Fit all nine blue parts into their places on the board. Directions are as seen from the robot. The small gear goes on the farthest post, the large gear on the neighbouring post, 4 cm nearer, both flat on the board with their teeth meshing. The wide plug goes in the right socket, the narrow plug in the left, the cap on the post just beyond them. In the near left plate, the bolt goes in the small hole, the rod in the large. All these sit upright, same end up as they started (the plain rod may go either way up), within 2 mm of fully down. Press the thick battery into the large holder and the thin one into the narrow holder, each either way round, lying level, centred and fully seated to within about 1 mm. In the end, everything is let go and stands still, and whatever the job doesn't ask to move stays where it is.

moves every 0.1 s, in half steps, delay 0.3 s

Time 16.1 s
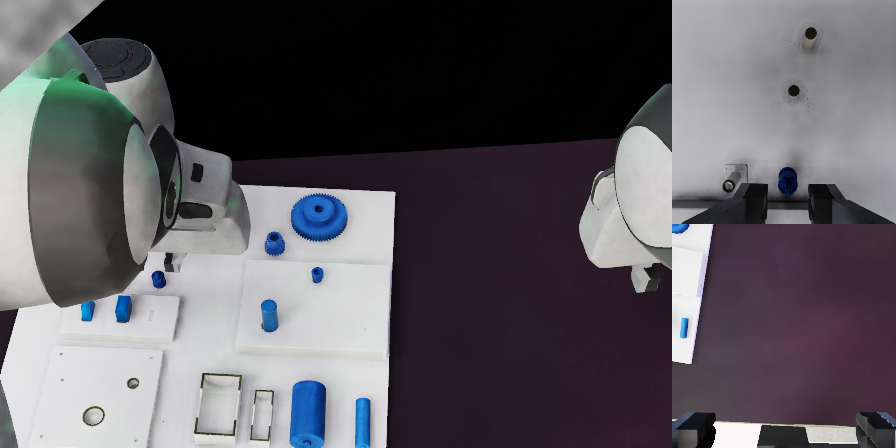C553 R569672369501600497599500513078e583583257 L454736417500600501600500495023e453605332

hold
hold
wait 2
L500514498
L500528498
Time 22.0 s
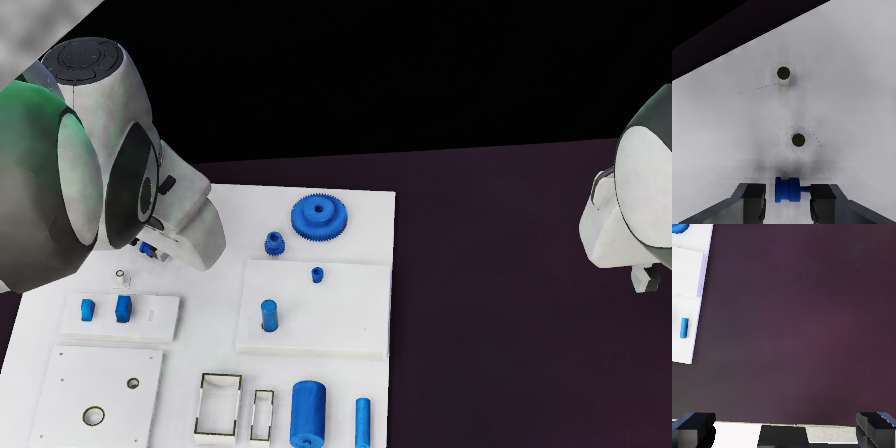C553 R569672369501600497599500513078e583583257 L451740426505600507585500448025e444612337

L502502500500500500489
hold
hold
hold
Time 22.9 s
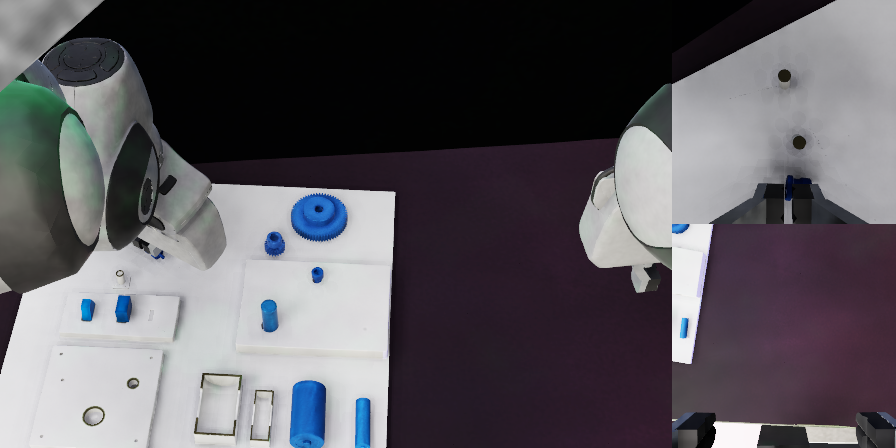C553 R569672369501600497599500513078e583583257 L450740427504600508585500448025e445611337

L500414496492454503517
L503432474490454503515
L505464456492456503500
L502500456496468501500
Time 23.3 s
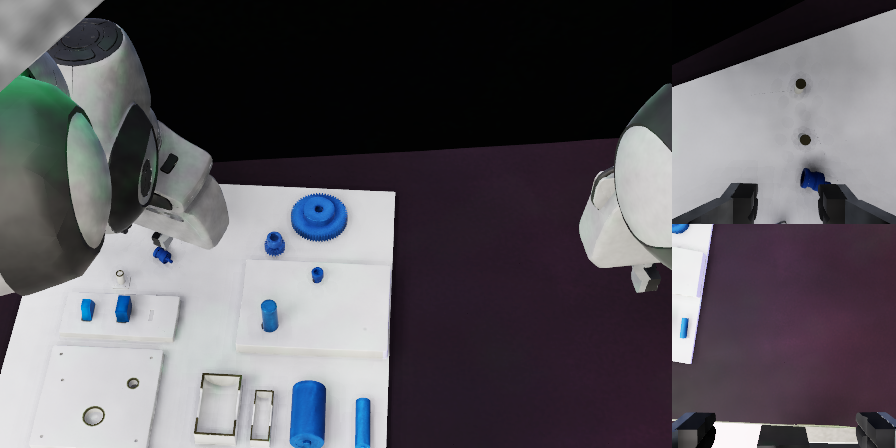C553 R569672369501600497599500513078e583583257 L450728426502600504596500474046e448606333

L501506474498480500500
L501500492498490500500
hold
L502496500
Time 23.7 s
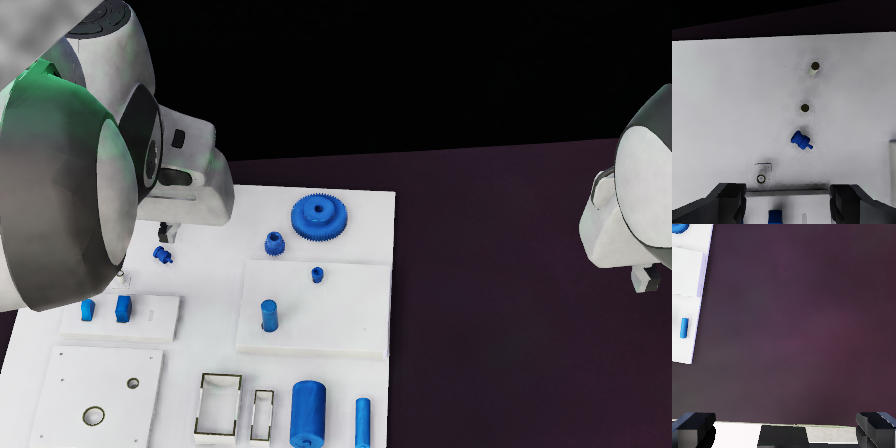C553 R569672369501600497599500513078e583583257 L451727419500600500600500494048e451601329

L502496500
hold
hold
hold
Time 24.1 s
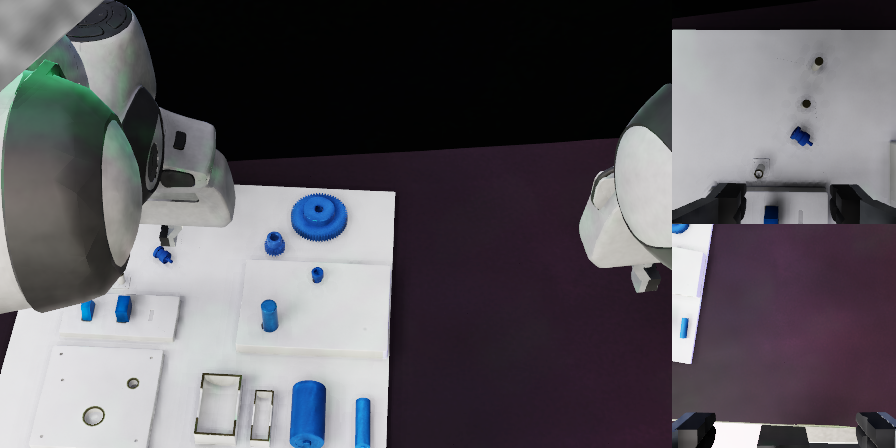C553 R569672369501600497599500513078e583583257 L451727419500600500600500495048e451601329

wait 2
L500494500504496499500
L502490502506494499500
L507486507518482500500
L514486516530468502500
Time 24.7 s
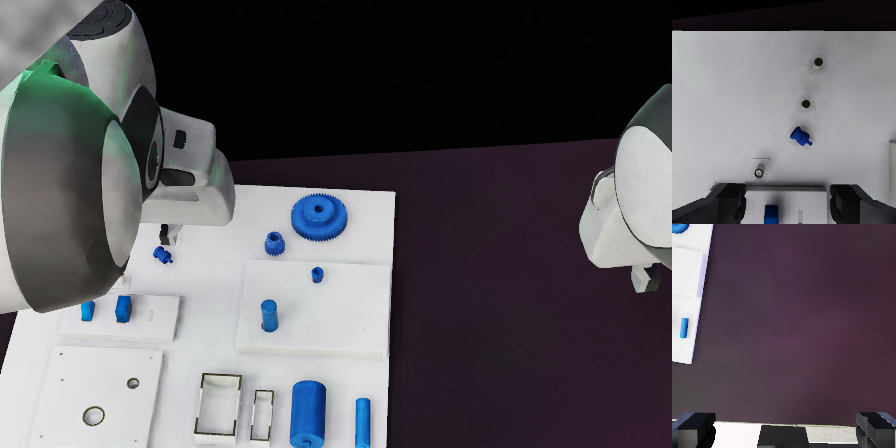C553 R569672369501600497599500513078e583583257 L451726419500600501600500496048e452600328

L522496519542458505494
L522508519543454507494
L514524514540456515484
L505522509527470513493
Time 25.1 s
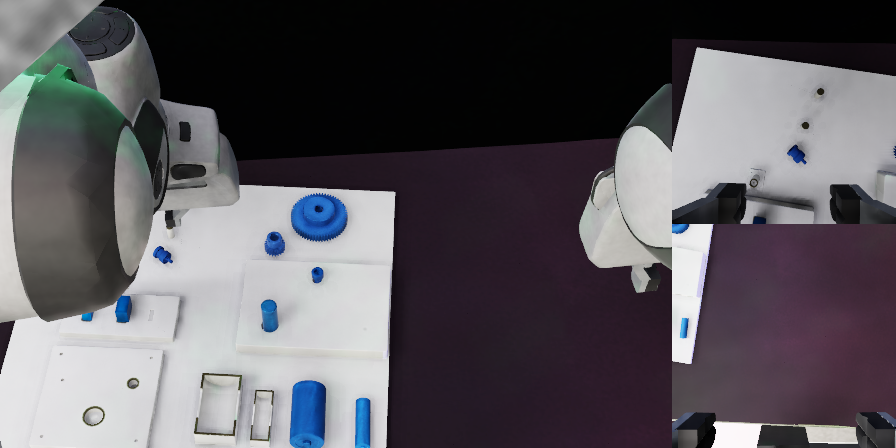C553 R569672369501600497599500513078e583583257 L453723422497598520598499519046e457600327

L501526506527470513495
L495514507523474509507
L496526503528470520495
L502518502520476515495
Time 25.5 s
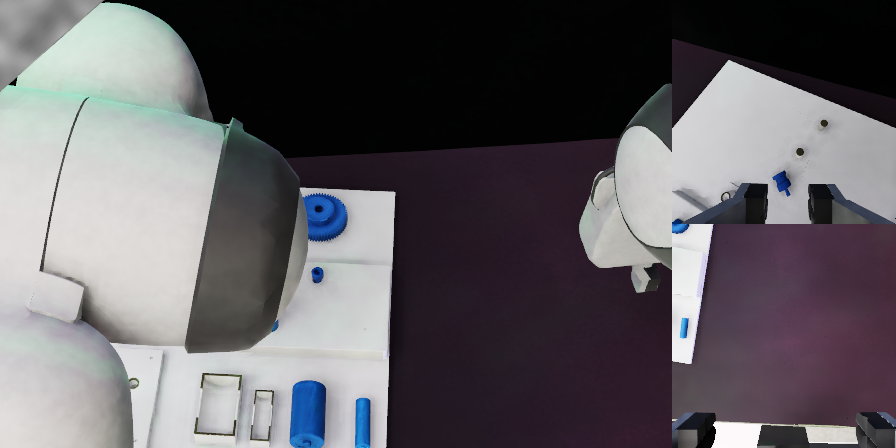C553 R569672369501600497599500513078e583583257 L456727425481590539589499545030e476606328

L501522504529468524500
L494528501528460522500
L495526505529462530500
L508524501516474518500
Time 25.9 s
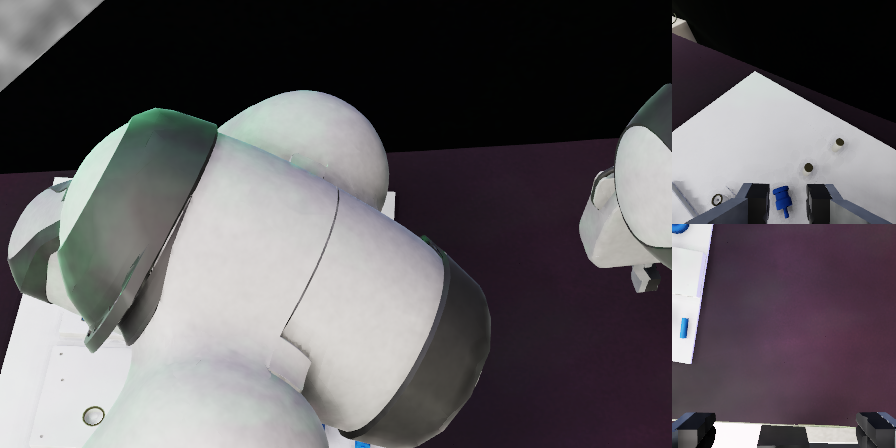C553 R569672369501600497599500513078e583583257 L455732425458576549575499566023e504625324

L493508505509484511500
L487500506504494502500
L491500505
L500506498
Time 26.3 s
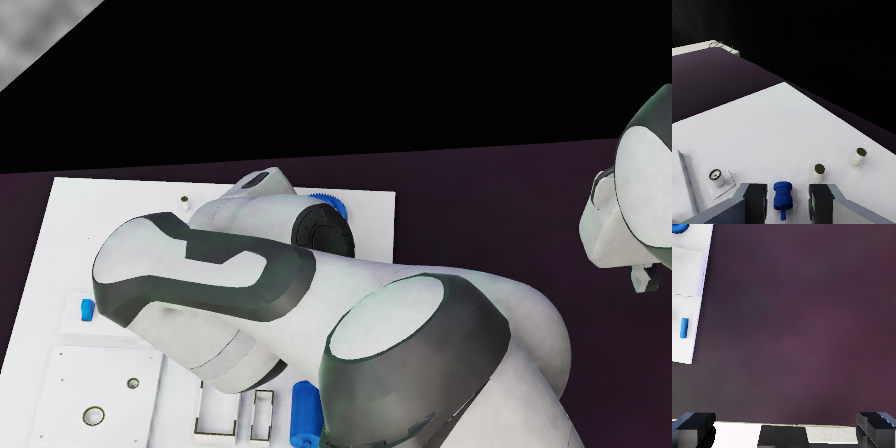C553 R569672369501600497599500513078e583583257 L455735425441564548563499578023e520642317

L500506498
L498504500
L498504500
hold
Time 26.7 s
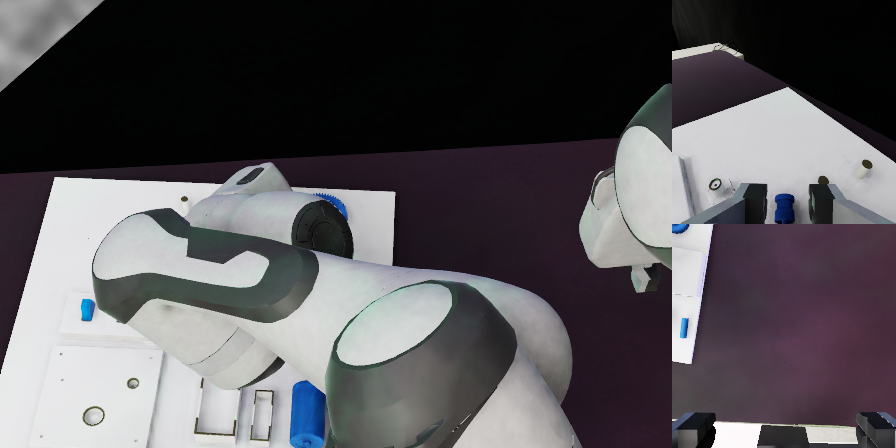C553 R569672369501600497599500513078e583583257 L454736425441564549563499578023e521644317

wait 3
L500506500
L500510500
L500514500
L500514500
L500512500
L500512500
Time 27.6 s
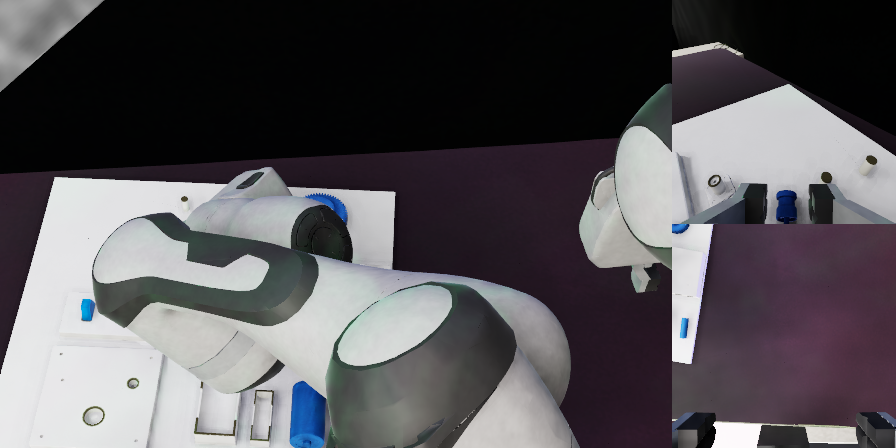C553 R569672369501600497599500513078e583583257 L454737425441564549563499578023e521645317

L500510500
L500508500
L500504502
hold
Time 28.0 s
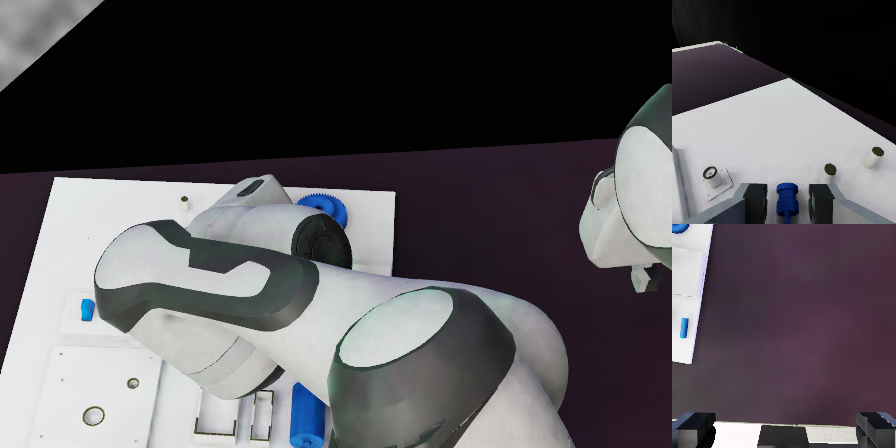C553 R569672369501600497599500513078e583583257 L454740425441564549563499578023e521647318

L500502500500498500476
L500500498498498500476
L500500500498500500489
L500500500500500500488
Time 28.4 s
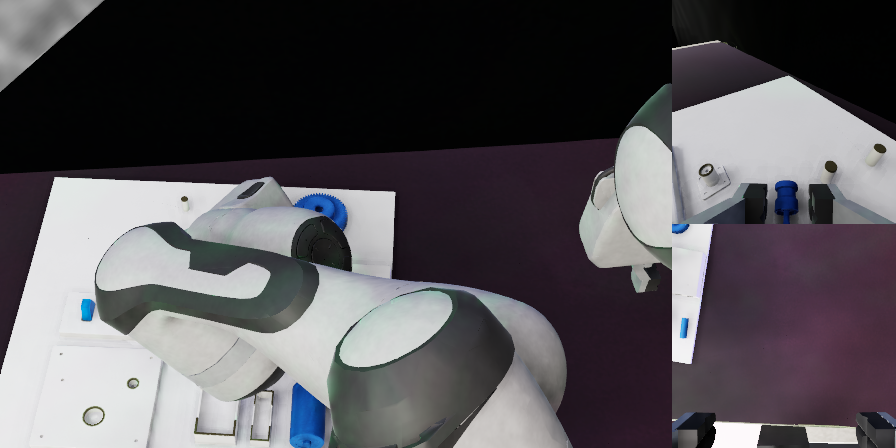C553 R569672369501600497599500513078e583583257 L454741425440564549563499578011e521647318

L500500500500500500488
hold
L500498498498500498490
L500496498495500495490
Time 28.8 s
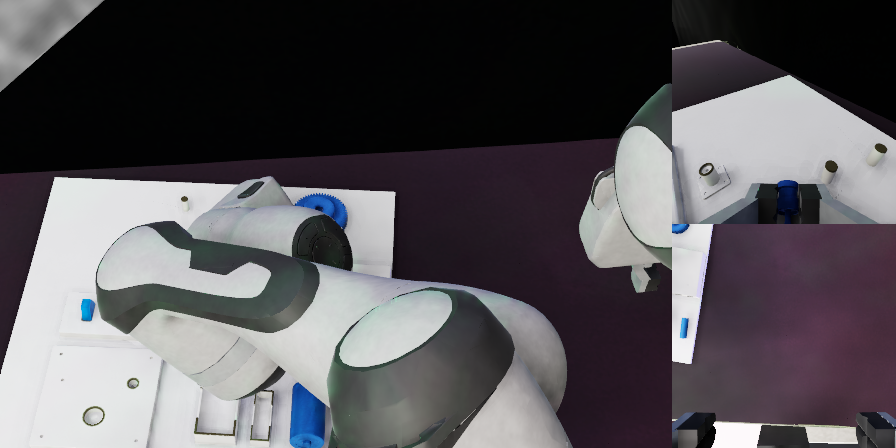C553 R569672369501600497599500513078e583583257 L454741425440564548563499578011e520646319

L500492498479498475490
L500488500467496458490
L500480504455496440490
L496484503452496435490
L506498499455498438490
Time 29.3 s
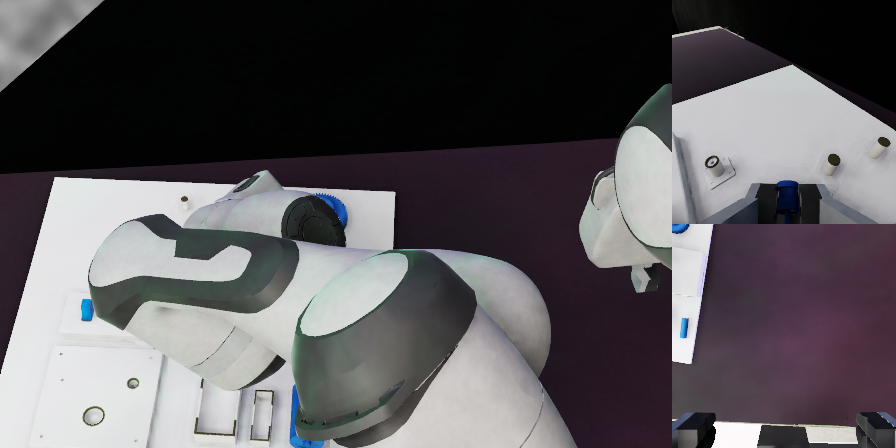C553 R569672369501600497599500513078e583583257 L455738424455583534560500580011e503629325

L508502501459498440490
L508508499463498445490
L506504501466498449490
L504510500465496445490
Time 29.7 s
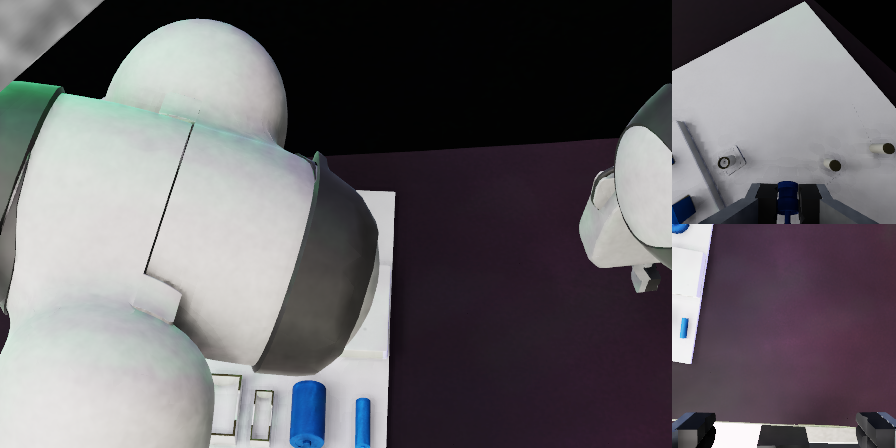C553 R569672369501600497599500513078e583583257 L454736423491599506558500581011e475611334

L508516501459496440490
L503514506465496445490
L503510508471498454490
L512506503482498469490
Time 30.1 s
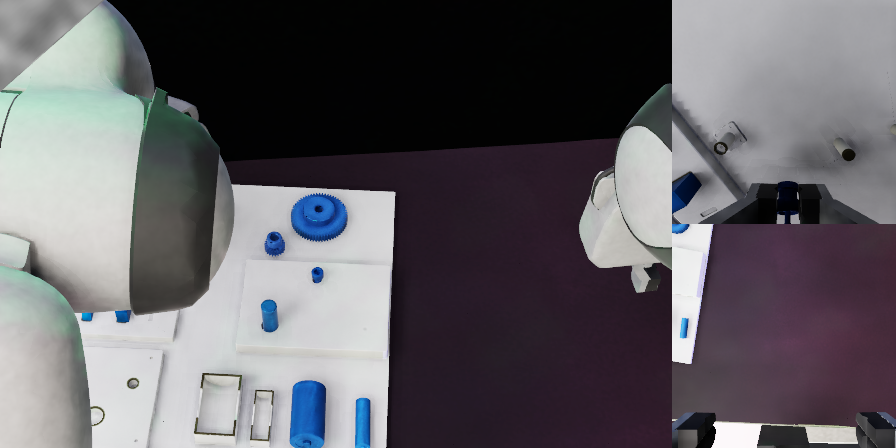C553 R569672369501600497599500513078e583583257 L455738422536590476555500583011e456617341

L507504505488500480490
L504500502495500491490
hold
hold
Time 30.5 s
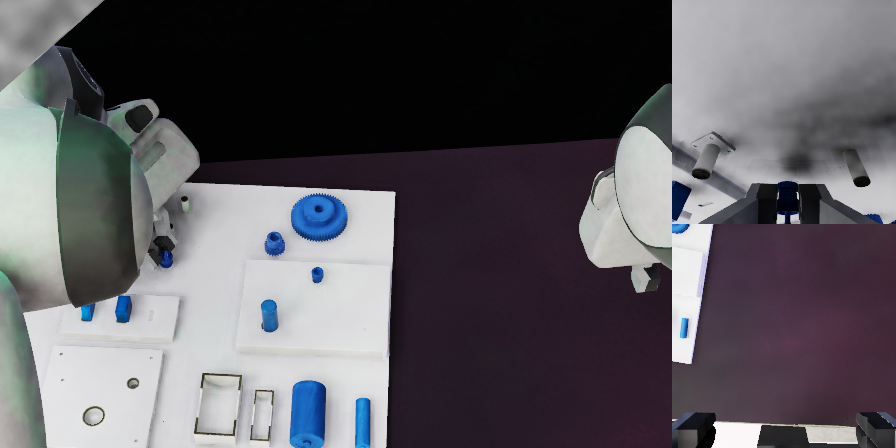C553 R569672369501600497599500513078e583583257 L456739423553578466554500584011e447626346

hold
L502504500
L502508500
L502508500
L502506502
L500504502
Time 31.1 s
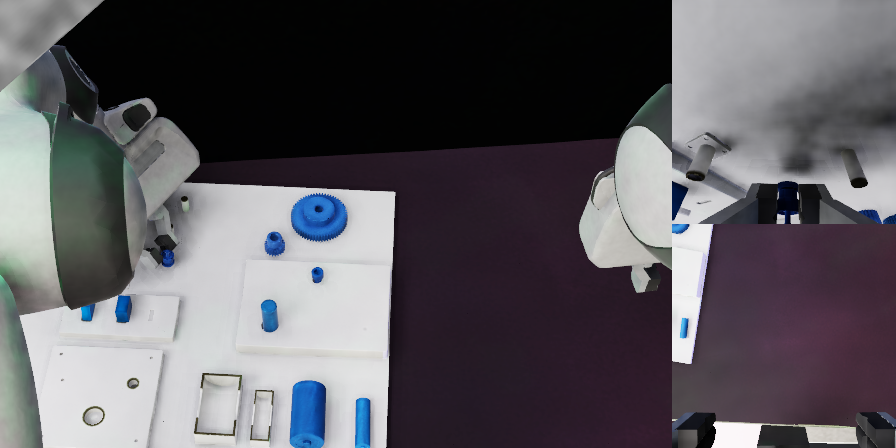C553 R569672369501600497599500513078e583583257 L456740423554577465554500584011e446628346

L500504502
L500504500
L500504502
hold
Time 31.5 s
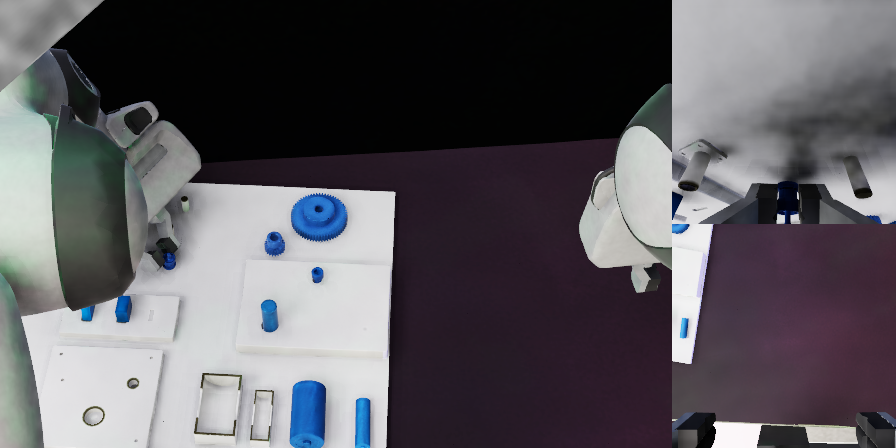C553 R569672369501600497599500513078e583583257 L456740423554577465554500584011e446629346

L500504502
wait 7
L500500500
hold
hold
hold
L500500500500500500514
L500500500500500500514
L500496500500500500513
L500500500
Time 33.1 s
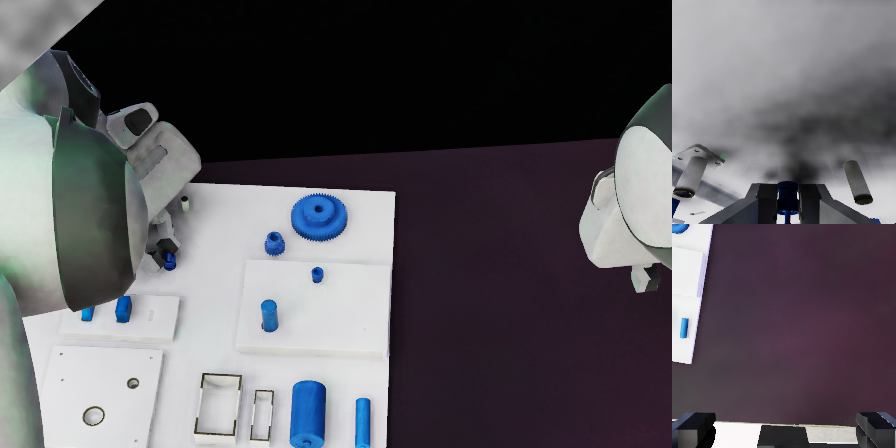C553 R569672369501600497599500513078e583583257 L456741423554577466554499584012e446629347

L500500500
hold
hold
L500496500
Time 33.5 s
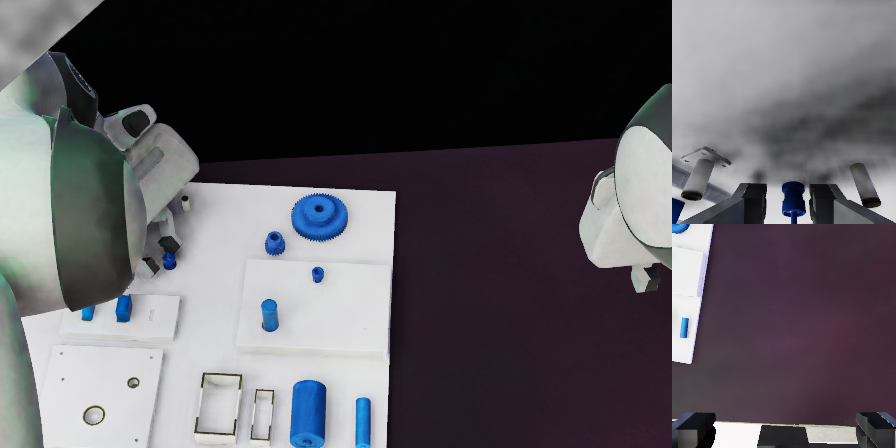C553 R569672369501600497599500513078e583583257 L455741423554576465554499584024e446628346

L500494500
L500486500
L500478500
L500468498
L500466496
L500476496500504502500
L498486498500506504500
L498490498508524513500
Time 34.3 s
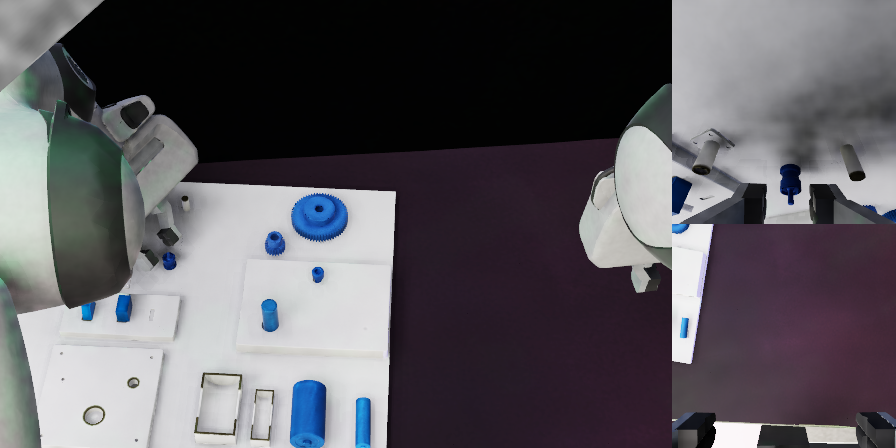C553 R569672369501600497599500513078e583583257 L456736423555577466554499584024e446627346

L498486498517540522500
L504480499525550527500
L505484495527556526500
L501494492531556524500
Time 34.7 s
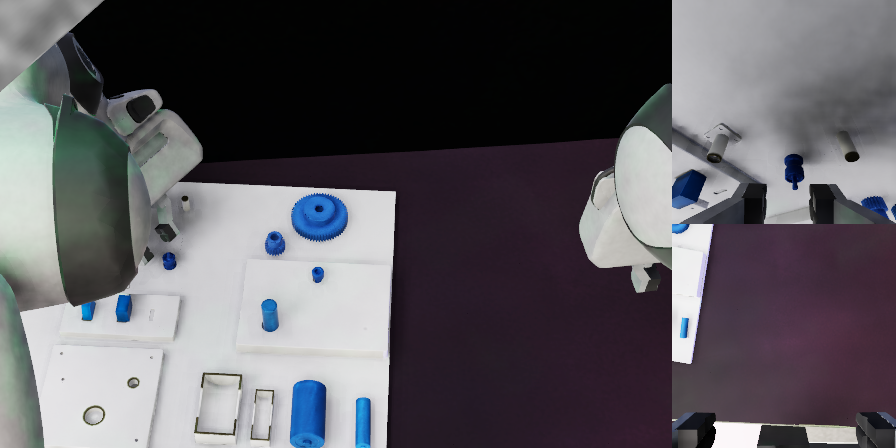C553 R569672369501600497599500513078e583583257 L455735423541583463568499573024e450623344

L503498492534556520500
L505500493534554514500
L503502494535552512500
L497506496531546508500
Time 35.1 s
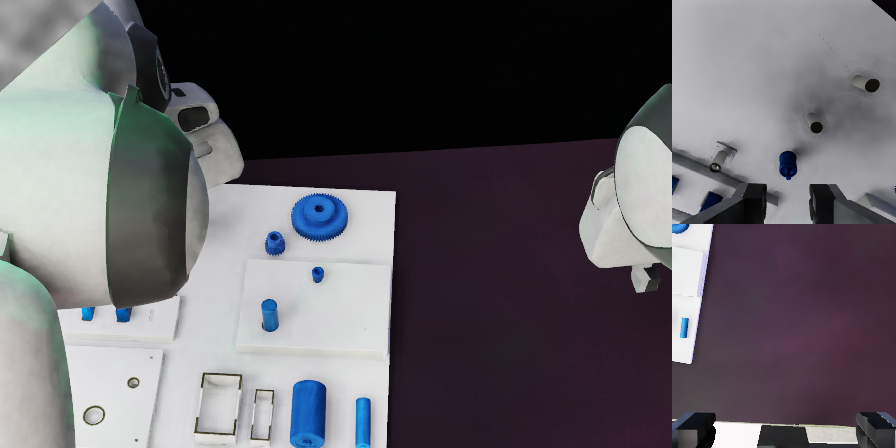C553 R569672369501600497599500513078e583583257 L457734423512596474593499537024e458615340

L499506494528540503500
L498502498518526500500
L496498498512514500500
L498496498504506500500
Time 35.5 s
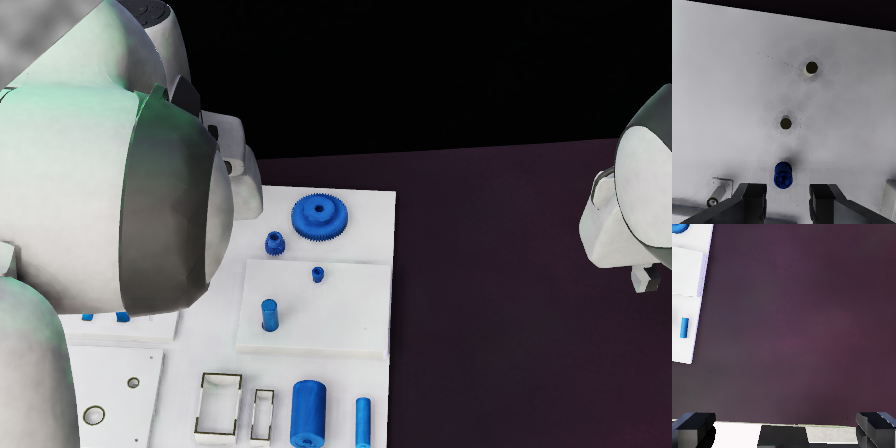C553 R569672369501600497599500513078e583583257 L457735423500600495600500502024e460609336

L500494498
L500494498
L500494500
L500496498
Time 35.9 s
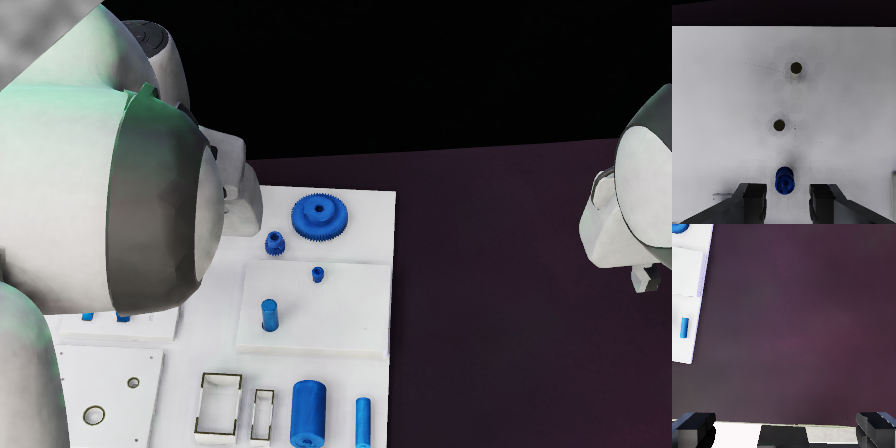C553 R569672369501600497599500513078e583583257 L457736423500600501600500495024e460608335

L500496500
hold
hold
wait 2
L496514500
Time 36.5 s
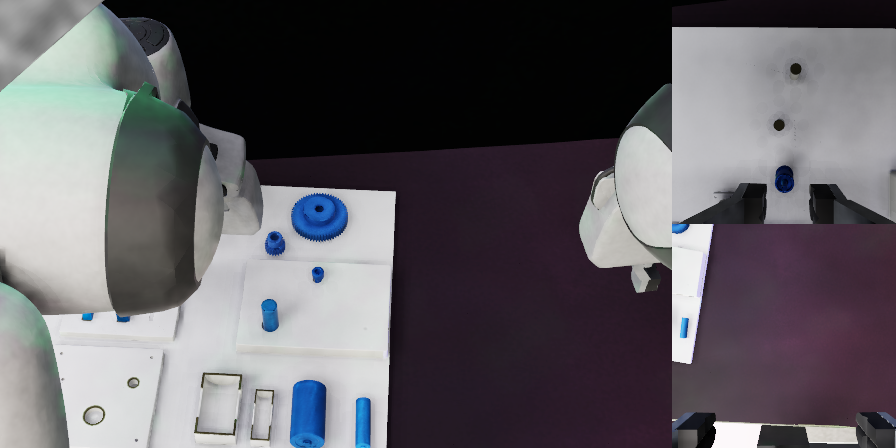C553 R569672369501600497599500513078e583583257 L457735423500600500600500496024e460608335

L494528499
L496538501
L500534504
L501518504
L500506502
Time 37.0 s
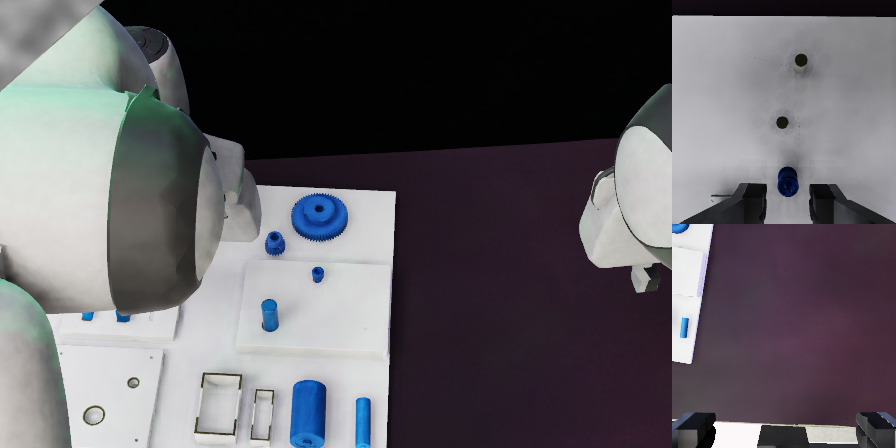C553 R569672369501600497599500513078e583583257 L456741422499600500600501496024e460610336

L500502502500502498475
L502502502500502498475
L500502502500500498488
L500500502500500498488
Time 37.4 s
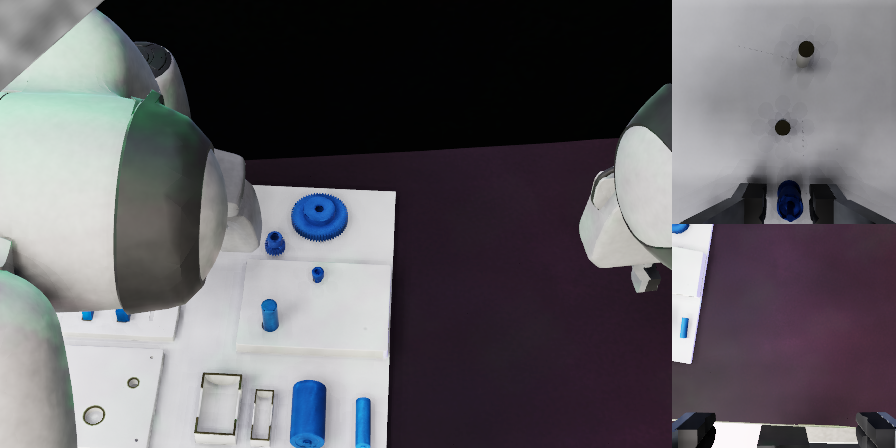C553 R569672369501600497599500513078e583583257 L456742423500600500600500495012e460612338

L500502502500500498488
L500502500
L500502500
hold
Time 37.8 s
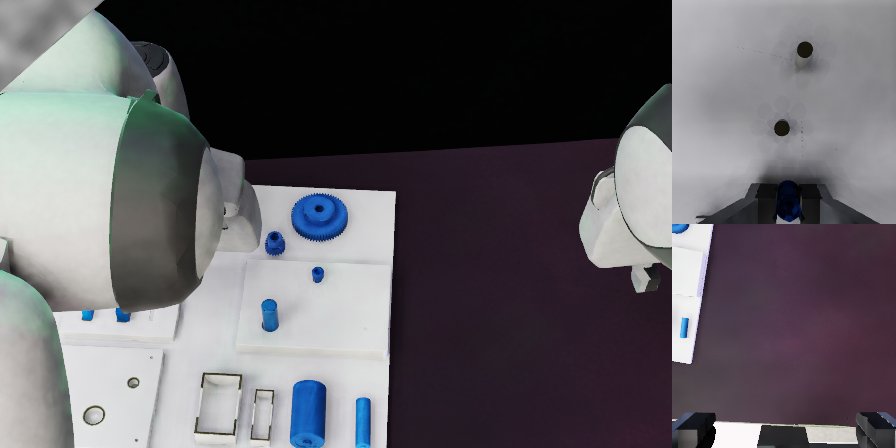C553 R569672369501600497599500513078e583583257 L456742423500600500600500495012e459611338

L500488500
L500474500
L485456492
L468450482
L447472473
L439496470
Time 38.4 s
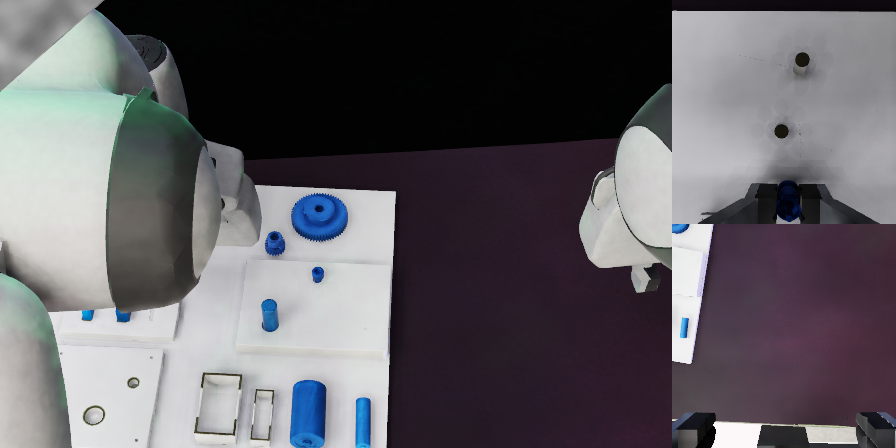C553 R569672369501600497599500513078e583583257 L455736422501600500600499495012e458609336

L458512479
L479512489
L500504498
hold
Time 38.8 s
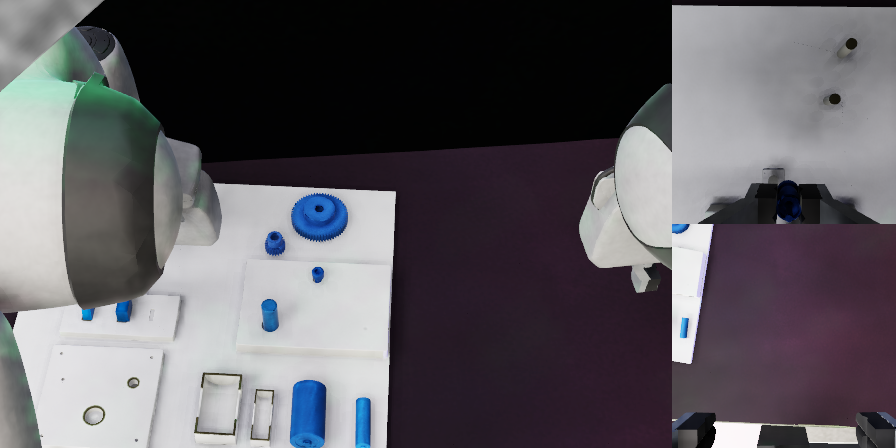C553 R569672369501600497599500513078e583583257 L445736417501600500600499495012e455606333

hold
hold
L498500500
L498502500
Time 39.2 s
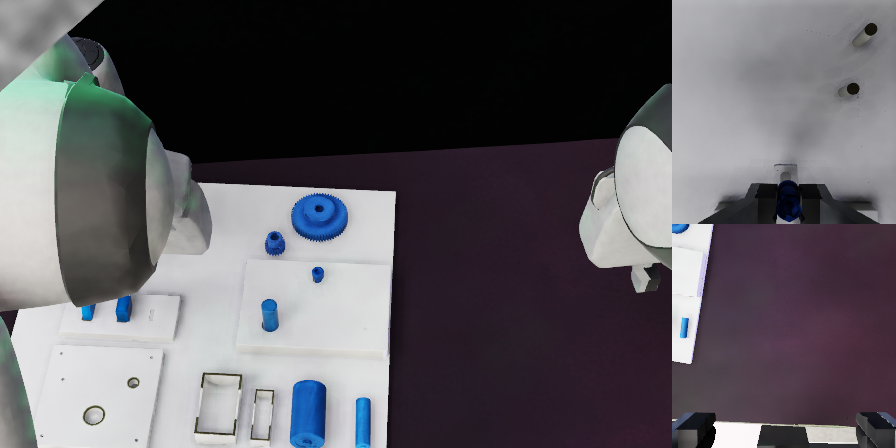C553 R569672369501600497599500513078e583583257 L445736417501600500600499495012e454606333

L498506500
L500508500
L500508500
L500506500
L500506500
L500510500
L500510502
L500510502
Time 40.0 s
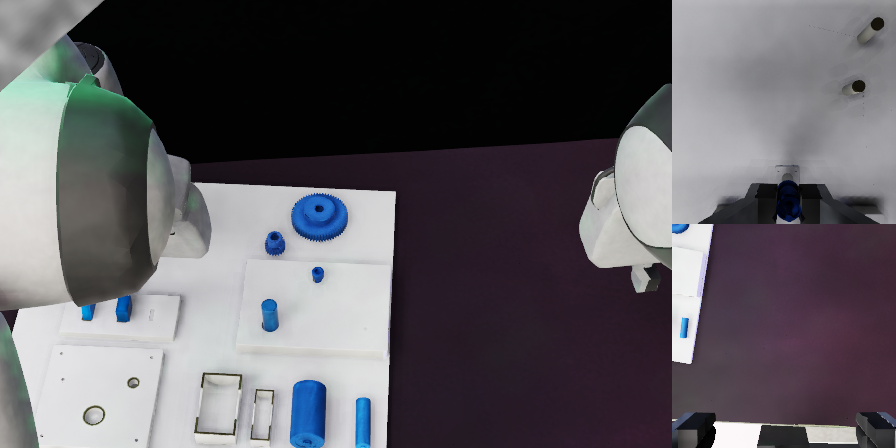C553 R569672369501600497599500513078e583583257 L444738417501600500600499495012e454607334

L500506502
hold
hold
hold
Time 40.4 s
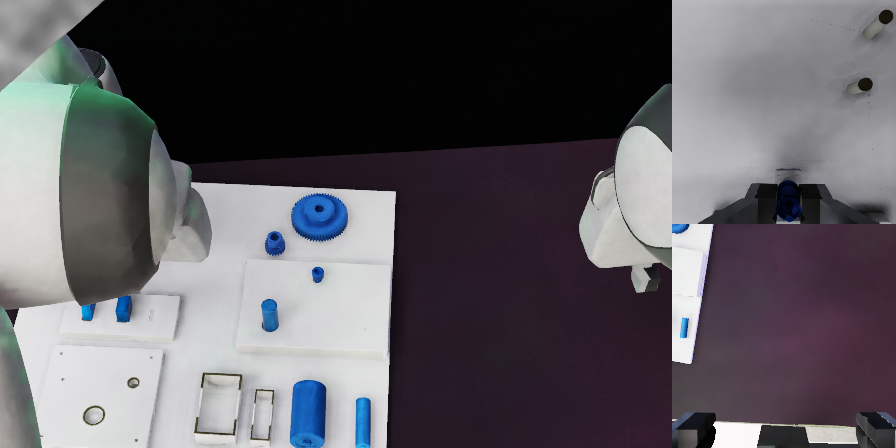C553 R569672369501600497599500513078e583583257 L444739417500600500600500495012e454607335

L502500500500500502514
L500500500500500502509
L500486500500500502509
L500474500
L504452500
L510444497
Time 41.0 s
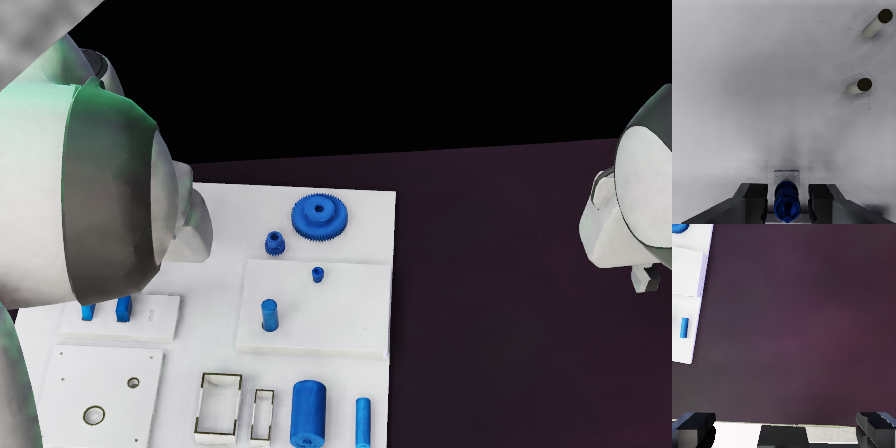C553 R569672369501600497599500513078e583583257 L445739417500600500600500495022e454607334

L539454507
L567470514
L604490525500500500506
L617498531500498500506
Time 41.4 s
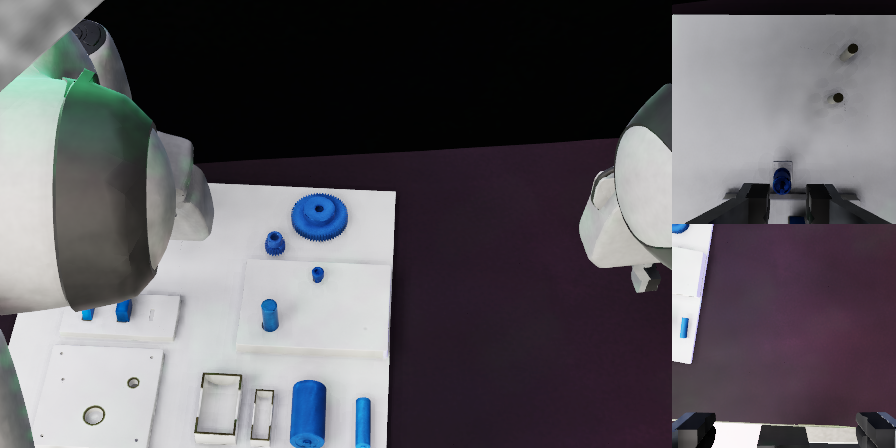C553 R569672369501600497599500513078e583583257 L447729419500600500600500495020e456603331

L607502532498498502505
L595502530
L571502525
L558508519
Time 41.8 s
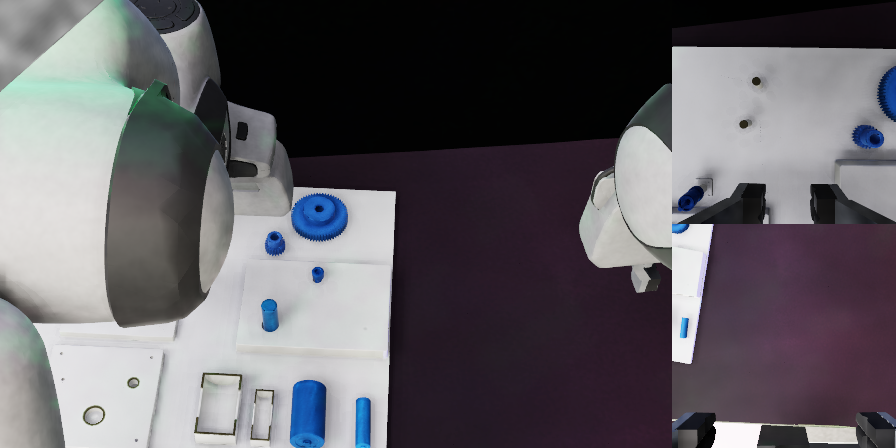C553 R569672369501600497599500513078e583583257 L471728424501600500600499495025e463605332

L531514510
L516514504
L502504500
hold
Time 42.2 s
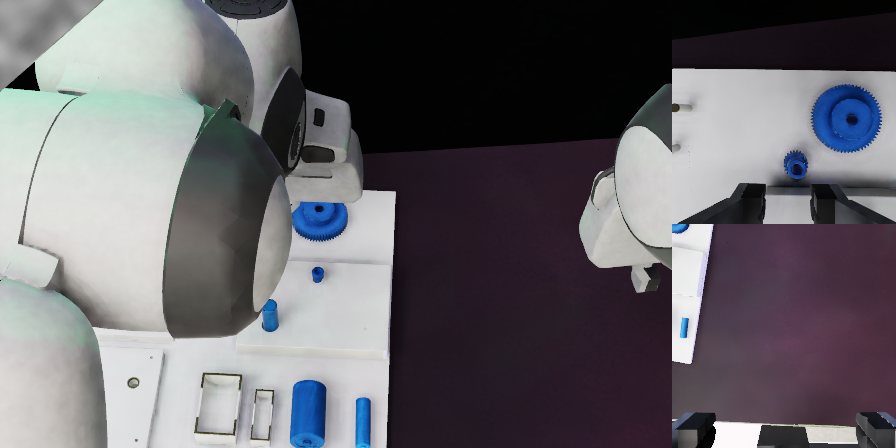C553 R569672369501600497599500513078e583583257 L484731429500600500600500495025e469609335

L500496500
hold
hold
hold
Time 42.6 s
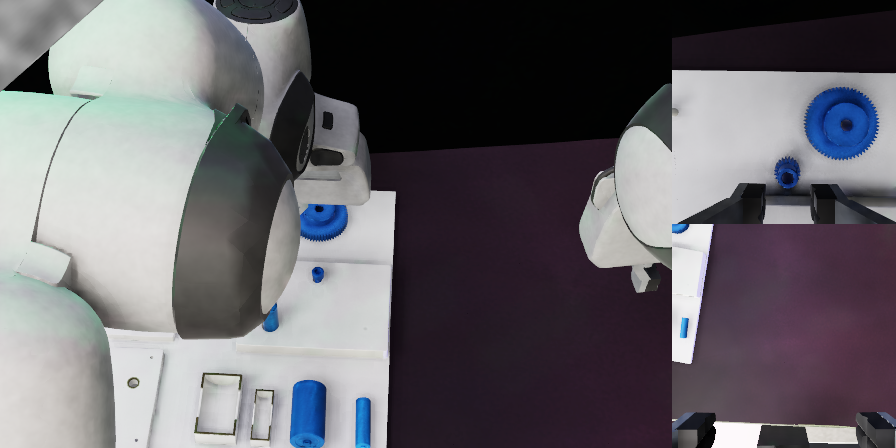C553 R569672369501600497599500513078e583583257 L484731429500600500600500495025e469610335

L500508498
L500520498
L502534500
L502538502
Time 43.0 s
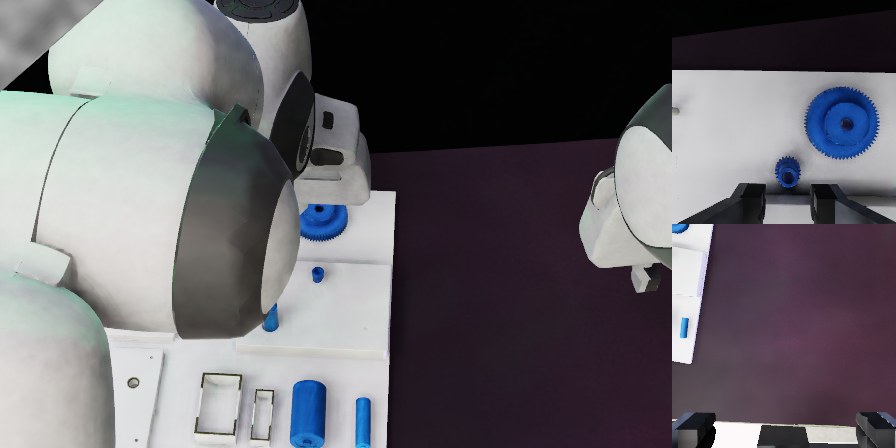C553 R569672369501600497599500513078e583583257 L484732429500600499600500496025e470612336

L501532504
L500522504
L500512504
L500506502
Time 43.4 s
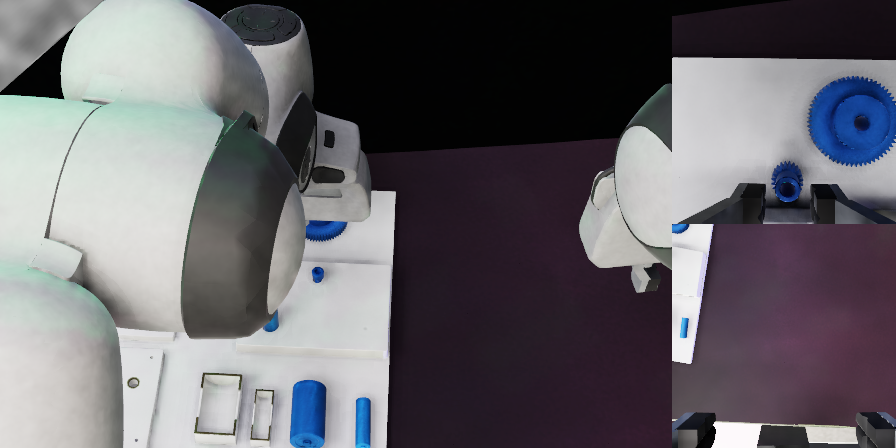C553 R569672369501600497599500513078e583583257 L484738428500600500600500495025e470614338

L502502502502502498474
L502500502502502498474
L500502500500500500486
L498502500500500500486
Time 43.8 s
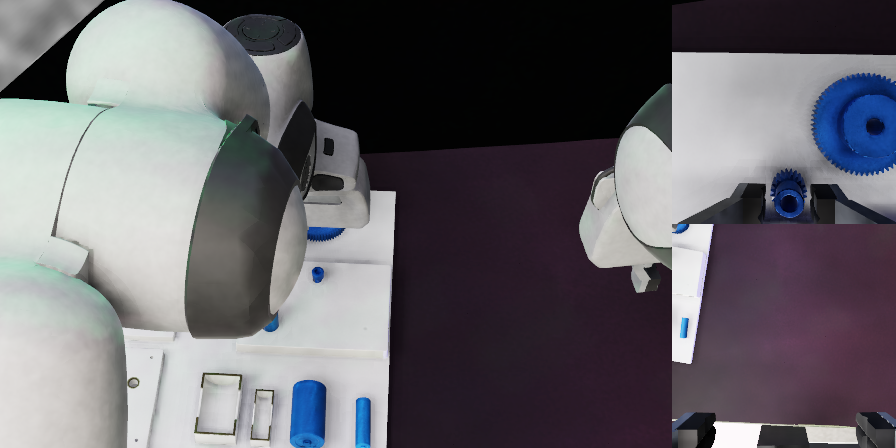C553 R569672369501600497599500513078e583583257 L484740429500600500600500495014e470615339

L500502500500500500486
hold
L500490500
L500480500
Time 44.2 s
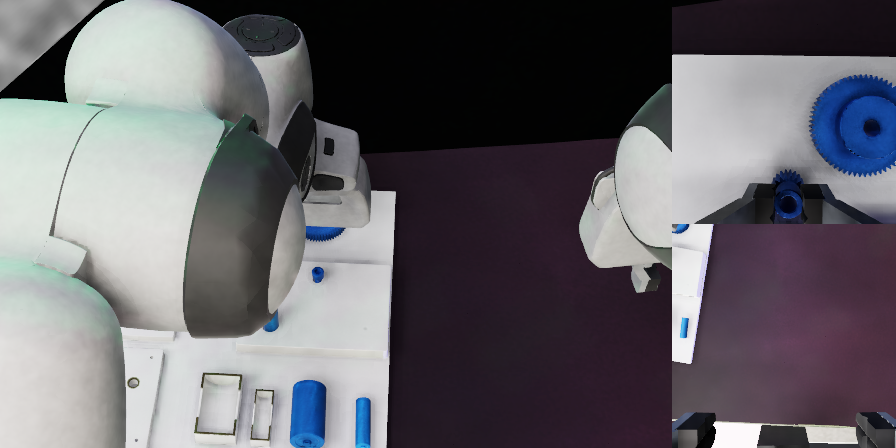C553 R569672369501600497599500513078e583583257 L484740429500600500600500495014e470614338

L492462503
L483452506
L453462524
L429478537
L415496548
L422500547
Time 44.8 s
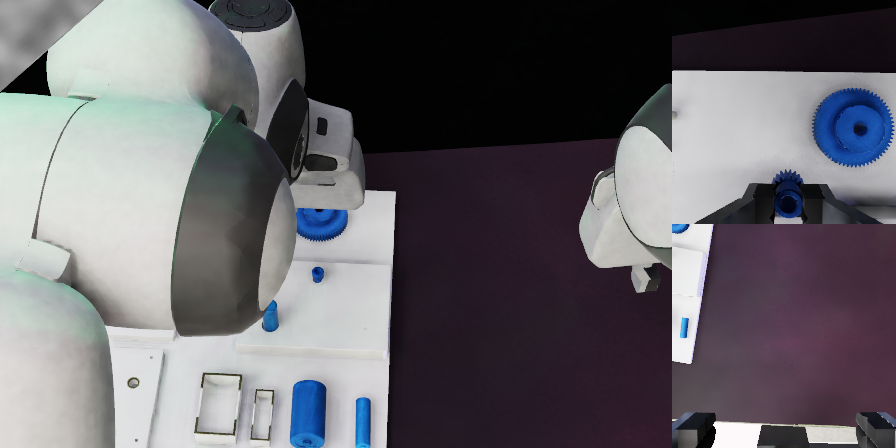C553 R569672369501600497599500513078e583583257 L480731431500600501600500495014e467613337

L443504539
L454508530
L475512519
L489514511
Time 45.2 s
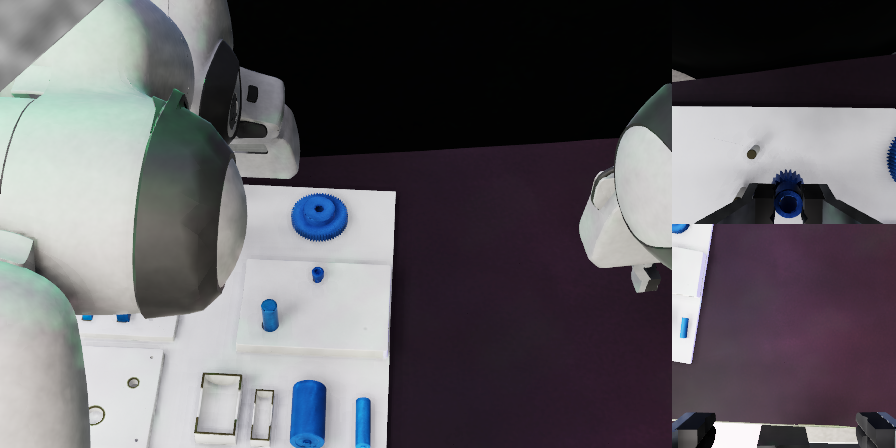C553 R569672369501600497599500513078e583583257 L462732440500600500600500495014e461616341

L501506504
hold
L502496502
hold
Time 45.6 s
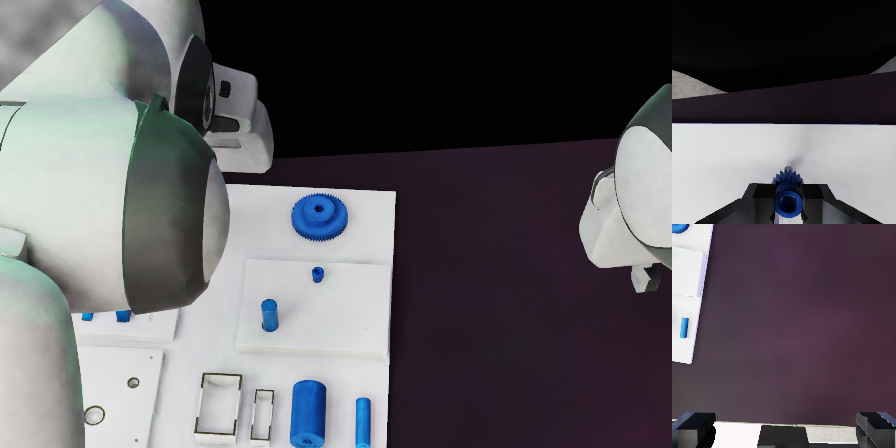C553 R569672369501600497599500513078e583583257 L459734442500600500600500495014e459619342

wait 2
L500502500
L500504500
L500506500
L500508500
L500508502
L500508502
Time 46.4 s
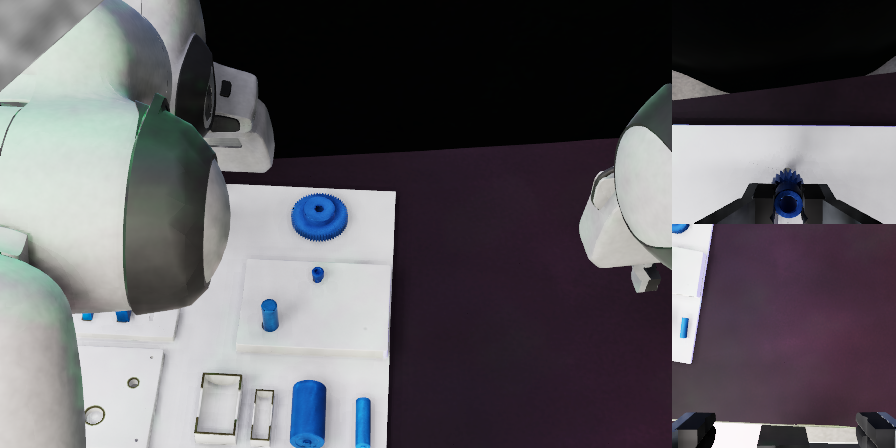C553 R569672369501600497599500513078e583583257 L459734442500600500600500495014e459619343

L500510502
L500514502
L500516502
L500518502
